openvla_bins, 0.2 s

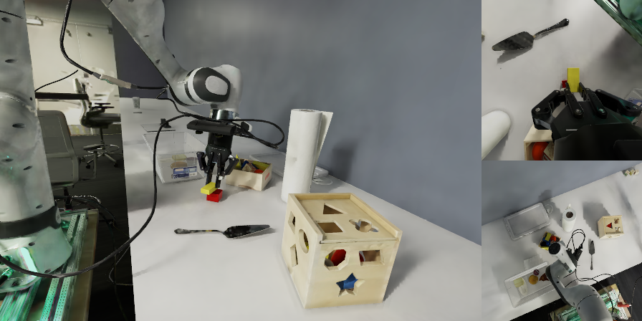R -84 69 734, -17 98 5, -92 -17 35, 28. Camera 350, 5 -95 -31

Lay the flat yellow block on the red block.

128 128 128 128 128 128 0
